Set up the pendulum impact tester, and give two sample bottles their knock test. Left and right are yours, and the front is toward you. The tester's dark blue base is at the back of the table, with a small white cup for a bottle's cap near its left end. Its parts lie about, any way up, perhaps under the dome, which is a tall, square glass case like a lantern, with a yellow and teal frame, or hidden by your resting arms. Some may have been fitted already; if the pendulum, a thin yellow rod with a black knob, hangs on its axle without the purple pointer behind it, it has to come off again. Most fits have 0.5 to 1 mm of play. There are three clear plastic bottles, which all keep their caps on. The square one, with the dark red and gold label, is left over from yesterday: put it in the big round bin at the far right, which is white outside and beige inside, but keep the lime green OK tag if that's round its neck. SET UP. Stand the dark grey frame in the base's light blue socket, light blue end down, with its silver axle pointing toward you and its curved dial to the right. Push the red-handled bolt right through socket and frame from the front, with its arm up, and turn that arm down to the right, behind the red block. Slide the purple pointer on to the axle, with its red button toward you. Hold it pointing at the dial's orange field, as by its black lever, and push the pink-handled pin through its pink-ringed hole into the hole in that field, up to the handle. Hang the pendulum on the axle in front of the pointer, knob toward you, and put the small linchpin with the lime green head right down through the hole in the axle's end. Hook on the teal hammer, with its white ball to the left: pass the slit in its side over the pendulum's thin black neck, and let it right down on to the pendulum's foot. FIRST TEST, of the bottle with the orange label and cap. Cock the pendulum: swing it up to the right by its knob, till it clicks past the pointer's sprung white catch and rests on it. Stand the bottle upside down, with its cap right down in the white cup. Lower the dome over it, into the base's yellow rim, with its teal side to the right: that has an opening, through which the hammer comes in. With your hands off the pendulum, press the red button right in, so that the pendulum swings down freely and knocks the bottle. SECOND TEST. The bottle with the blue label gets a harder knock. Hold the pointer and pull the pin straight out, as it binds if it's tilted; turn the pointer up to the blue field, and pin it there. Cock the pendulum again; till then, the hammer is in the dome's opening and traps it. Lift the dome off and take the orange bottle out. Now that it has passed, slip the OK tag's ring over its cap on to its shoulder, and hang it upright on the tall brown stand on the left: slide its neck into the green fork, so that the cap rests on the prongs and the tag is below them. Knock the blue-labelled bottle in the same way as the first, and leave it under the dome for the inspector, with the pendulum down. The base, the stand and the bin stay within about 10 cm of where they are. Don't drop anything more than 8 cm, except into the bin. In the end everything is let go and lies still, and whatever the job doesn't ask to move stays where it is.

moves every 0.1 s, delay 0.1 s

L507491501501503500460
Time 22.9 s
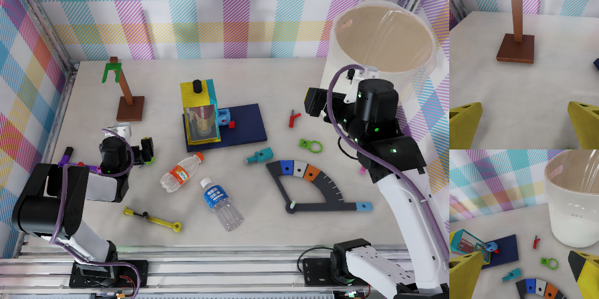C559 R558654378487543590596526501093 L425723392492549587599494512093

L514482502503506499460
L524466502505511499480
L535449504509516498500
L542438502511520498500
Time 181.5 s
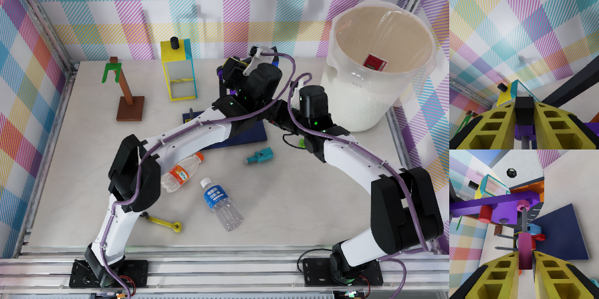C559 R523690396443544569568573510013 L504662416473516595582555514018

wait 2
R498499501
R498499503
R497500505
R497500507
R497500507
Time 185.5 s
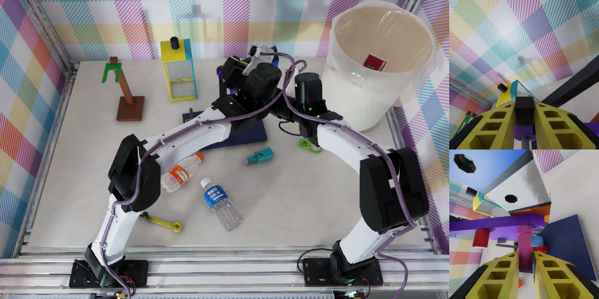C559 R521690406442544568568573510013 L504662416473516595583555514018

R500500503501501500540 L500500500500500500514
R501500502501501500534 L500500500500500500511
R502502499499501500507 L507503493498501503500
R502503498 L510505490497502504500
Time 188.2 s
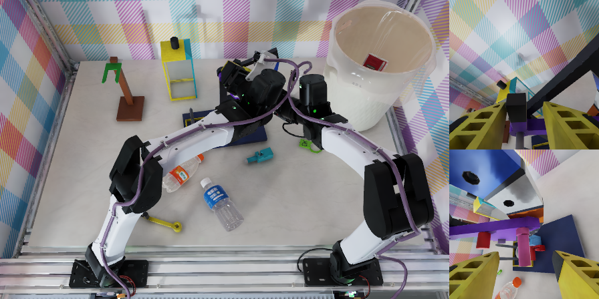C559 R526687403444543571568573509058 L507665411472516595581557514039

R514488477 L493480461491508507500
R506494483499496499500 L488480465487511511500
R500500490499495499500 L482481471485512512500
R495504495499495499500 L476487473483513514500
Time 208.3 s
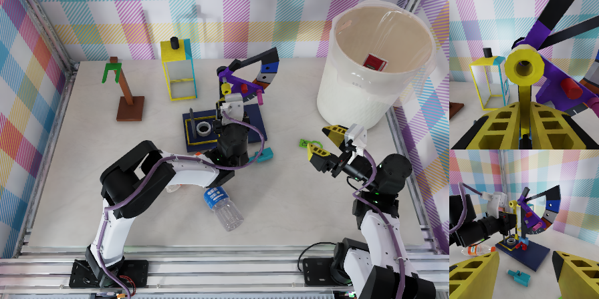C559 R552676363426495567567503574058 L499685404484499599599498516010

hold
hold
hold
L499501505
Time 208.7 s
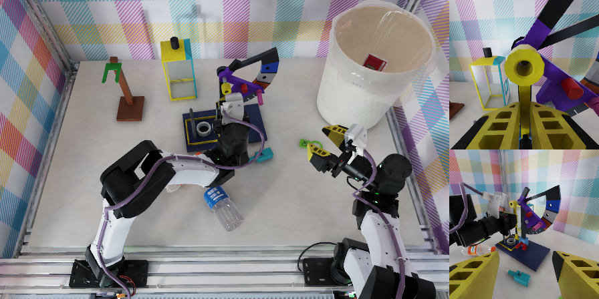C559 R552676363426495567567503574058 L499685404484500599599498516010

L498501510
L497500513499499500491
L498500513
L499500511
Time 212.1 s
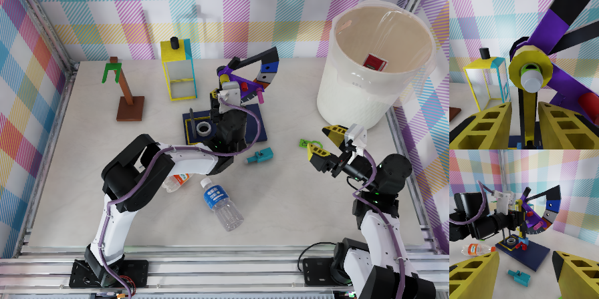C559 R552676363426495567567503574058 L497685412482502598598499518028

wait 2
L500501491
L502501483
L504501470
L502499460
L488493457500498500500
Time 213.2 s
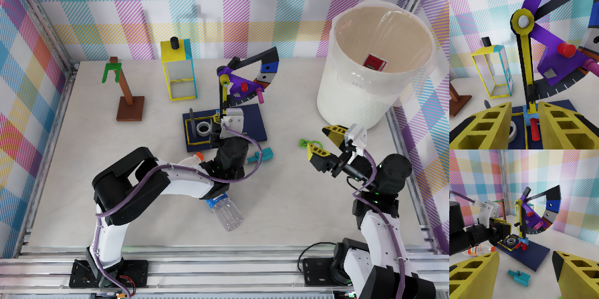C559 R552676363426495567567503574058 L496690393488507599599509512028

L461491475495499509500
L464496485491501514500
L467500494488503517500
L468502503485505520500
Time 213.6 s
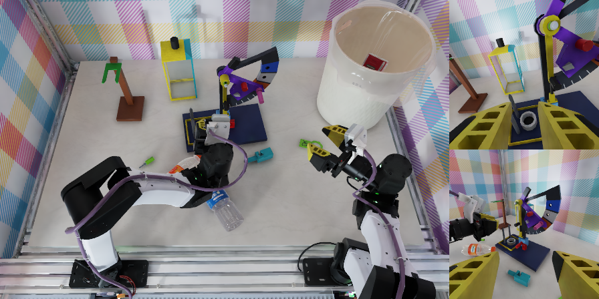C559 R552676363426495567567503574058 L487688387489512599598520509028

L467505510482505521500
L468507513480506521500
L471505514478507520500
L472499511478508517500
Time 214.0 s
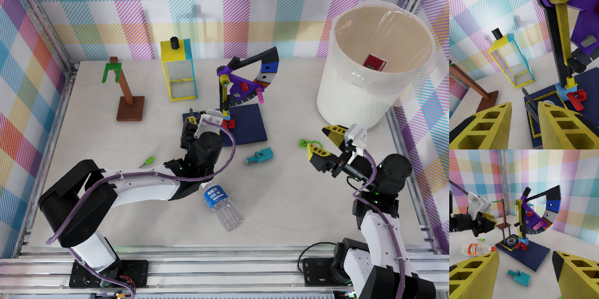C559 R552676363426495567567503574058 L479693391489528595591541498028

L470494508478508515500
L466494501477508513500
L464496496476508512500
L461496488474508510500
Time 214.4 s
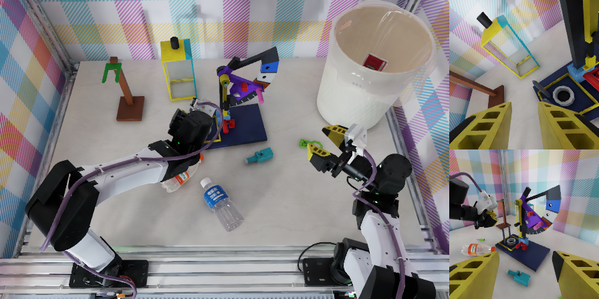C559 R552676363426495567567503574058 L470693395490547587584552482028

L459496482473508508500
L458494473473508506500
L458493467472508504500
L460492459473507502500
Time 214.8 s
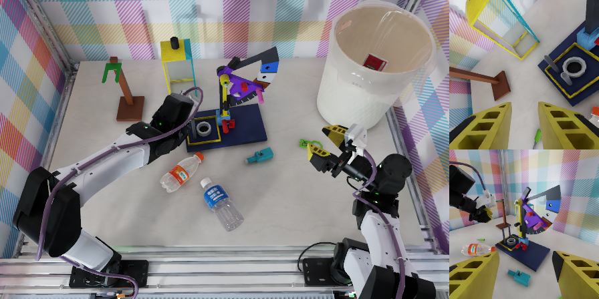C559 R552676363426495567567503574058 L458694391491568573578550463028

L462490455473506500500
L471491460479505500500
L473493458479505498500
L472496454477504496500
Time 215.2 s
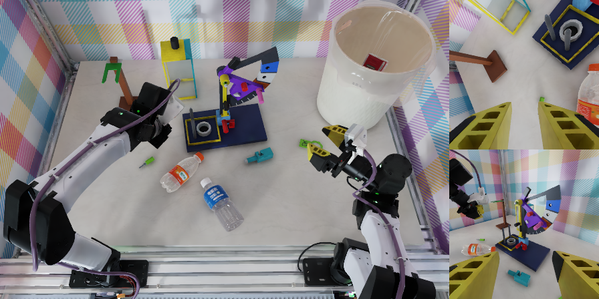C559 R552676363426495567567503574058 L450693382493583555575541448028

L471502456474503494500
L474506459474503492500
L482518471477503491500
L488532482479503491500
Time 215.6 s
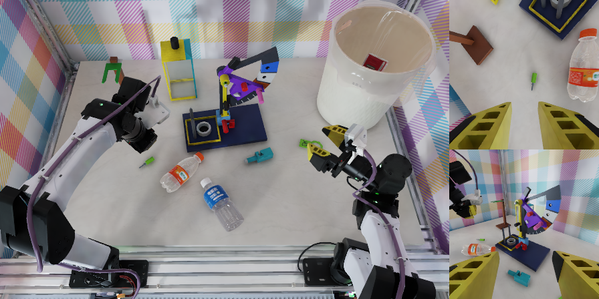C559 R552676363426495567567503574058 L441695374498594535576524440028

L493539492481502491500
L495542497484502492500
L496539499488501493500
L497534501493501494500
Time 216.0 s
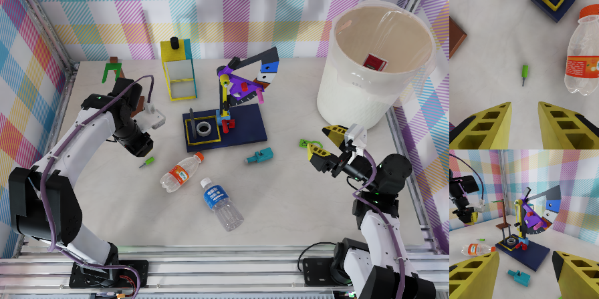C559 R552676363426495567567503574058 L439708374504598518577508436028

L497528504496500495500
L497521504498500496500
L496517503498499496500
L496516500498499497500
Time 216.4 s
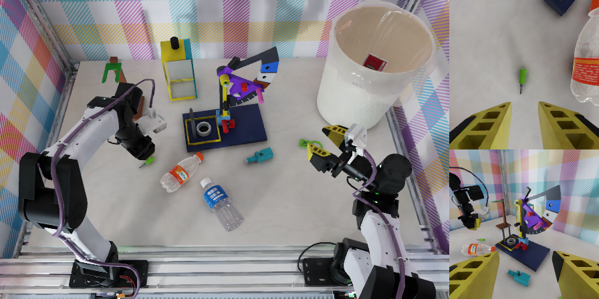C559 R552676363426495567567503574058 L439715376507599515576504435028

L495515498498499497500
L496515497497499497500
L496514497497498497500
L496513497497498497500
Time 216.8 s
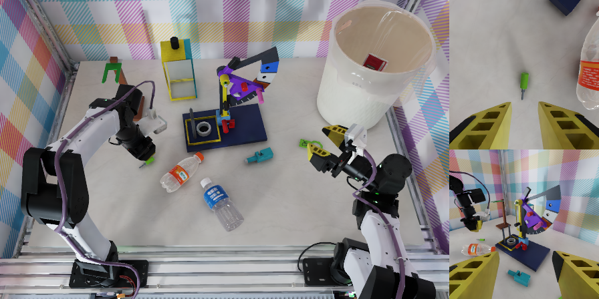C559 R552676363426495567567503574058 L439718377508599514576503435028

L495513496497498497500
L495511495497498498500
L495509494497499498500
L496507493498499498500
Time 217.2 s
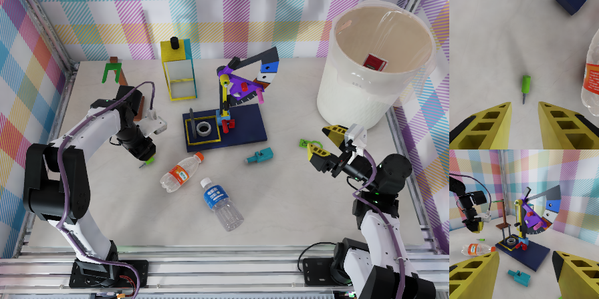C559 R552676363426495567567503574058 L439721378509599513576502435028

L496505493498499498500
L496505492498498498500
L496504493498498498500
L497503494
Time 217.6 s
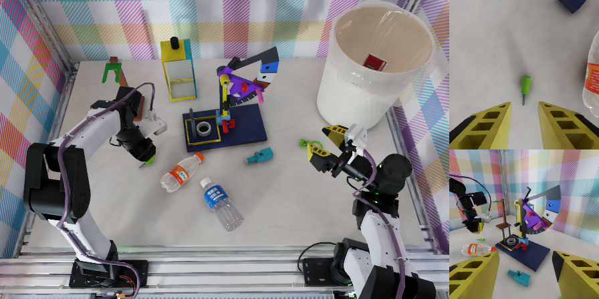C559 R552676363426495567567503574058 L438722377510599512576500435028

L499500497
L500498498
L500498499
L500497499
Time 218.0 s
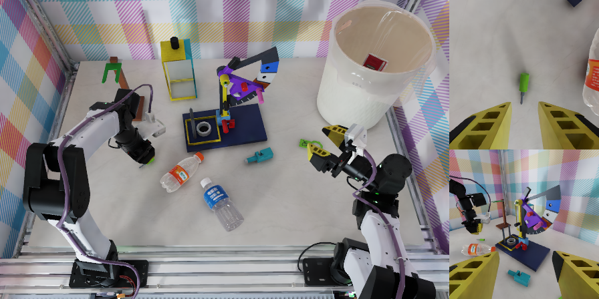C559 R552676363426495567567503574058 L438723376511599511577499436028

L499497500
L499497500
L499497500
L500497500
L500497500
L500497500
L500497500
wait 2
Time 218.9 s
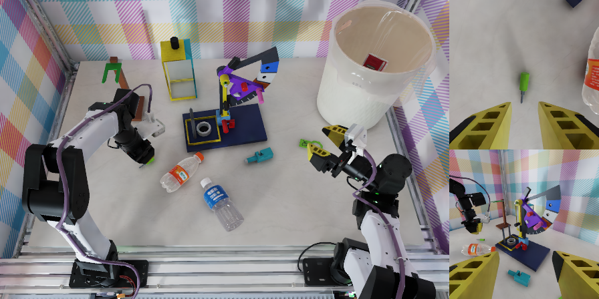C559 R552676363426495567567503574058 L438722376511599512577499436028

hold
hold
L501506501500504500514
L501511502500508500514
L502519504500511500507
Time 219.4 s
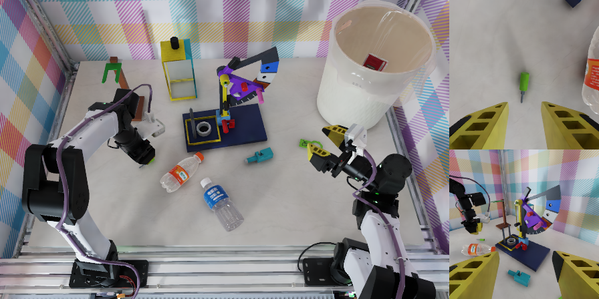C559 R552676363426495567567503574058 L438722376511599512576499434041

L502524506500512499500
L502524506500510499500
L502526505498507500500
L503526504498505500500
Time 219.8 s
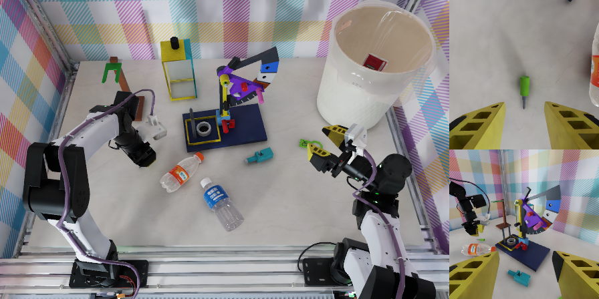C559 R552676363426495567567503574058 L438726377512598513570500428042

L503525504498503500500
L503522502498503500500
L504520502498502500500
L504520503
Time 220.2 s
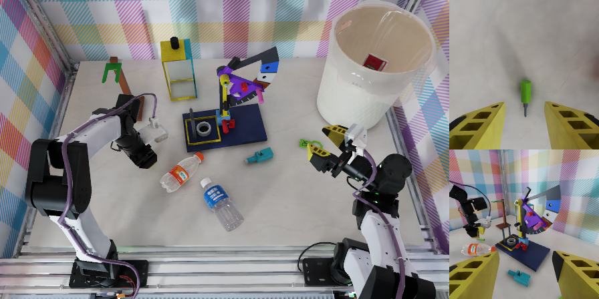C559 R552676363426495567567503574058 L438729378513598513569501427042

L504522502497502500500
L505524501497502500500
L505522500497502500500
L504518500497502500500
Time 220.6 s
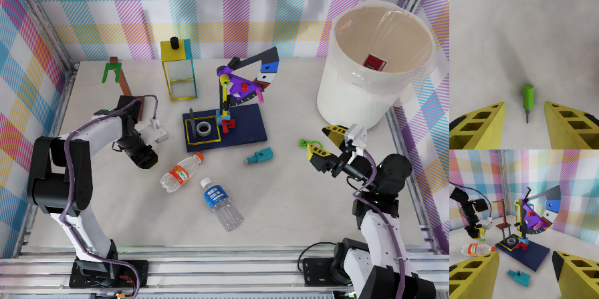C559 R552676363426495567567503574058 L438732378513598513569501427042

L504515500497502500500
L504514500497502500500
L504514499497502500500
L504514499497502500500
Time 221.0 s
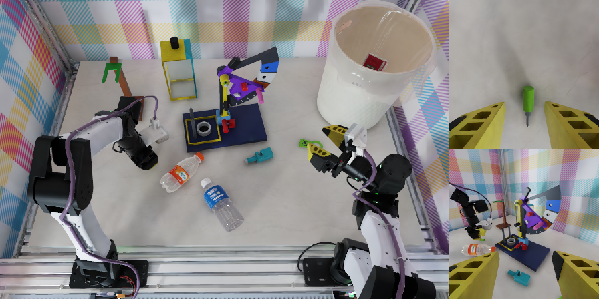C559 R552676363426495567567503574058 L438732379513598513569501427042

L503511499
L502506500
L502502500
hold
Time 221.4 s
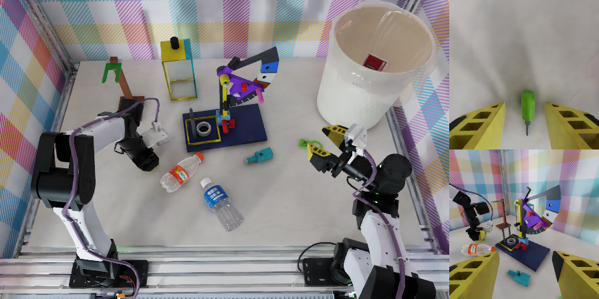C559 R552676363426495567567503574058 L438735378513599511568499427042

hold
hold
hold
L501500499500500500460
L500500500500500500460
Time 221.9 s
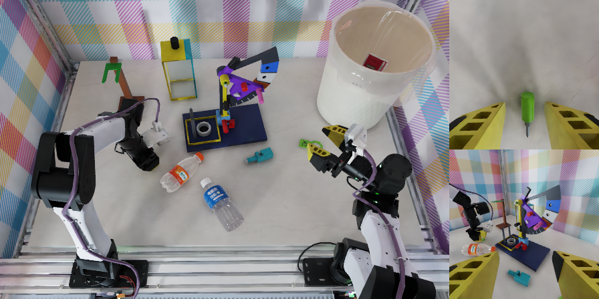C559 R552676363426495567567503574058 L438735379513599511568499426019

L500500500500500500481
L500500499500500500489
L500500500500500500489
L500500500500500500489
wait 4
L500490500
L500479499
L501467501
L502456503502499499490
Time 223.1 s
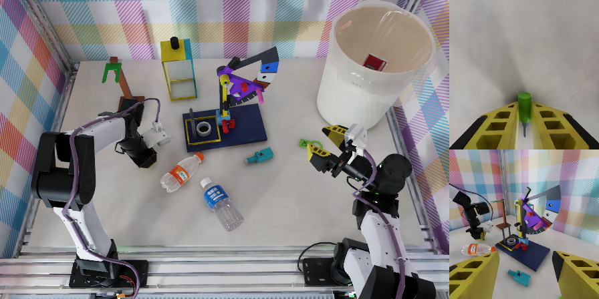C559 R552676363426495567567503574058 L439735378513599510568499426012

L510447513510498496490
L517443519515496494490
L525443524520494490490
L530443531523493488490
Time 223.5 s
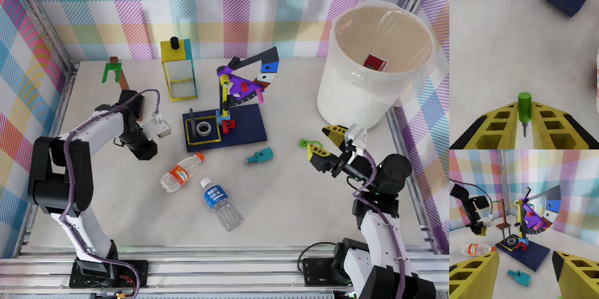C559 R552676363426495567567503574058 L443724382516597518567503426012

L531441534525492485490
L532438537527492483490
L533432535528492481490
L534429533528493480490
